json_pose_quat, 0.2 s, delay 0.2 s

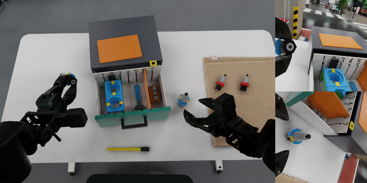R 443 -201 75, 64 42 -64, 55 -84 0, 67. L 504 233 166, 85 -18 -49, -52 -17 -84, 29. Camera 174 -3 850, 39 1 -92, 0 -100 -1
{"right": {"position": [0.443, -0.201, 0.075], "rotation": [0.120, -0.868, -0.261, -0.406], "gripper": 0.067}, "left": {"position": [0.504, 0.233, 0.166], "rotation": [0.262, -0.631, 0.589, -0.432], "gripper": 0.029}}

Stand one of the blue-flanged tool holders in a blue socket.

{"right": {"rotation": [0.120, -0.868, -0.260, -0.405], "gripper": 0.066}, "left": {"position": [0.504, 0.204, 0.201], "rotation": [0.201, -0.714, 0.480, -0.468], "gripper": 0.000}}
